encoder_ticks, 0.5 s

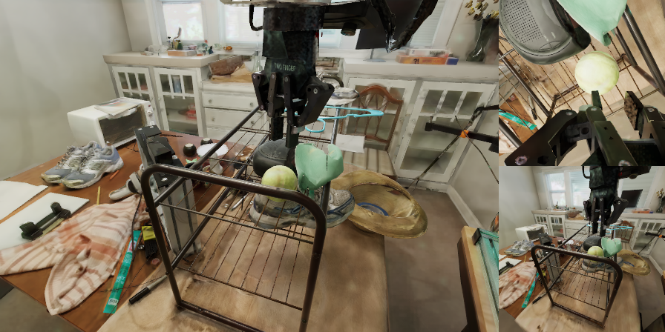R joints 103 39 -100 -105 38 96 -74, 517 212 444, 0 1 -100, -94 35 1, 31. Camera 378 535 602, 46 -72 -52, -85 -53 -1
3222,2489,908,850,2477,3145,1206,31

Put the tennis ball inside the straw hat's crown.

3202,2502,959,788,2502,3219,1188,85
